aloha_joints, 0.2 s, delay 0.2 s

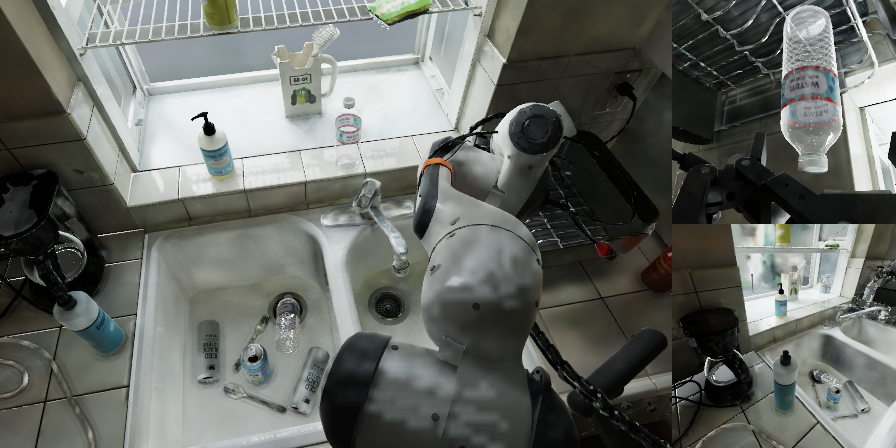R joints -17 12 -15 -103 8 158 -8, 667 -399 248, 59 -33 -74, 49 87 0, 87. Camera 61 36 885, 59 -7 -80, -13 -99 -1
[-0.301, 0.213, -0.254, -1.803, 0.147, 2.763, -0.142, 1.00]

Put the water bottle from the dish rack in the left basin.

[-0.384, 0.386, -0.170, -1.686, 0.292, 2.859, -0.289, 1.00]
